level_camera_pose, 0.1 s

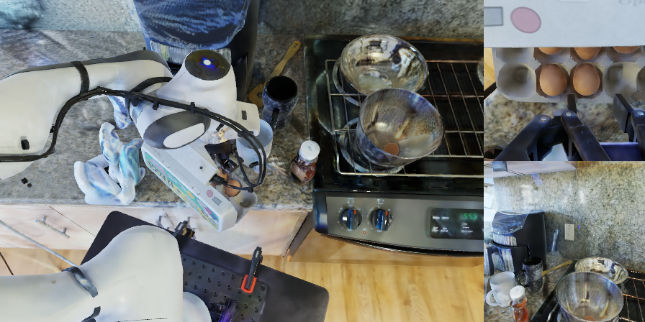R -54 731 362, -1 100 0, -73 0 68, 42. Camera 798, 0 89 45, 100 0 0
R486683341499600500427500568042

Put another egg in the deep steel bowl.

R486687340500600500427500568042
